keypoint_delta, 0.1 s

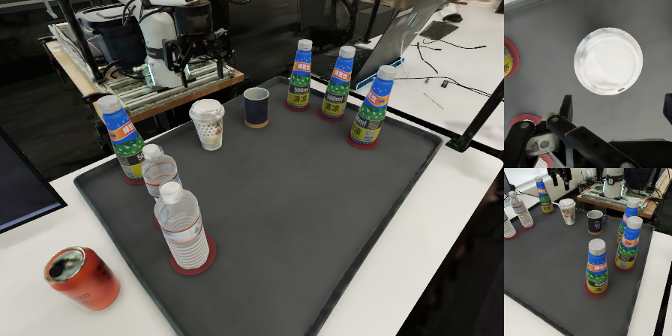R -121 270 565, 0 100 -1, 87 1 49, 88. Camera 477, -1 71 71, 100 1 0

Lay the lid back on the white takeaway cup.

R495482509496501501504500506
